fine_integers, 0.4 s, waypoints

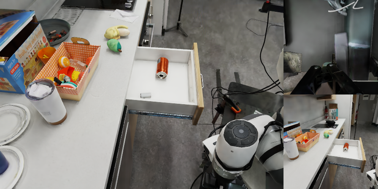R 165 253 76, -16 0 -99, -3 100 0, 57. Camera 341 538 809, 26 -58 -77, -91 -40 0
16480,25263,7628,386,-29808,39,5732

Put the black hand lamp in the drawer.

17877,25748,14168,365,-29789,34,1718
